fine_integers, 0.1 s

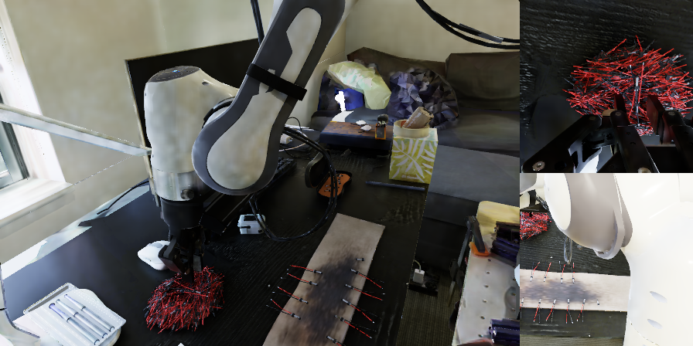R 543 265 70, 6 0 -100, -18 98 -1, 26. Camera 158 611 497, 50 -75 -44, -84 -54 -5
54301,26480,6985,-2725,30672,-20,2614

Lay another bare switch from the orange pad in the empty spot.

54284,26514,6976,-2749,30691,88,2570
